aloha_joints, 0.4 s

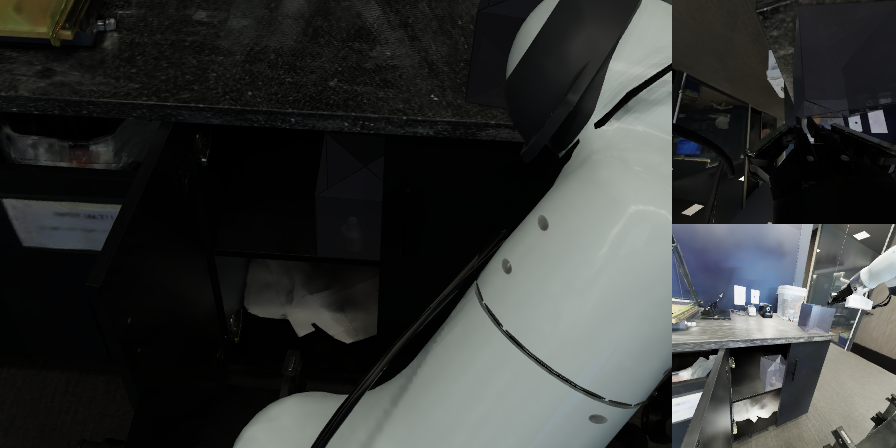R joints -44 39 30 -87 -140 181 119, 789 -183 560, 84 -12 -53, 14 99 0, 17. Camera -194 -9 1245, 63 11 -77, 15 -99 -1
[-0.773, 0.681, 0.531, -1.525, -2.441, 3.150, 2.071, 0.19]

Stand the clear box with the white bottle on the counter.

[-0.915, 0.482, 0.658, -1.776, -2.524, 3.118, 2.194, 0.18]
